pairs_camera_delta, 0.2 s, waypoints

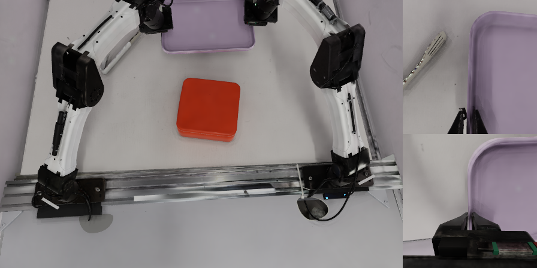R 170 -371 963, -12 2 99, -99 0 -12, 5. L -130 -358 961, 8 -15 99, 99 -9 -10, 5. Camera 890, 0 -34 -94

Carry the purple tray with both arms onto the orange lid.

R: position x=-1 y=-3 z=+0 rotation rx=+0.7 ry=-0.2 rz=+0.6 grip=-5 | L: position x=+0 y=-2 z=-3 rotation rx=+0.5 ry=-0.1 rz=+0.0 grip=-5
